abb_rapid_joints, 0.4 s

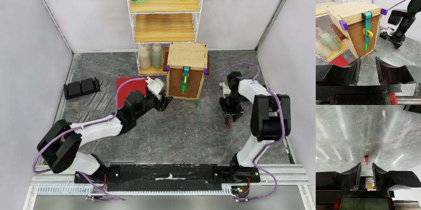R joints -2 101 63 -54 1 -9, 257 -312 30, -2 0 -100, 14 -99 0, 36. L joints -45 80 38 35 2 1, 304 -7 193, 68 -73 -11, -73 -68 0, 45. Camera -189 12 955, 50 2 -87, 0 -100 -3
T_ROB_R: MoveAbsJ [-1.9,101.2,63.2,-54.1,1.1,-9.2], vmax, fine, tool0;
T_ROB_R: g_MoveTo 36.0;
T_ROB_L: MoveAbsJ [-45.4,79.8,37.7,34.8,1.9,1.0], vmax, fine, tool0;
T_ROB_L: g_MoveTo 45.2;

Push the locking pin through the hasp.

T_ROB_R: MoveAbsJ [-1.9,102.6,61.1,-50.0,0.9,-9.3], vmax, fine, tool0;
T_ROB_R: g_MoveTo 35.6;
T_ROB_L: g_MoveTo 46.3;
